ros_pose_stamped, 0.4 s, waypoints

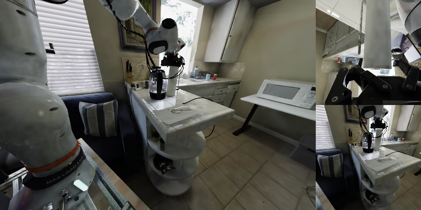R 766 -12 267, 77 26 -58, -31 95 1, 88. Camera 26 -373 288, 75 51 -42, 57 -82 3
pose: {position: {x: 0.7659, y: -0.0116, z: 0.2668}, orientation: {x: -0.135, y: 0.878, z: 0.076, w: 0.453}}
gripper: {position: 0.0878}

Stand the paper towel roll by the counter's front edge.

pose: {position: {x: 0.8125, y: -0.0007, z: 0.2592}, orientation: {x: -0.132, y: 0.877, z: 0.071, w: 0.456}}
gripper: {position: 0.0874}
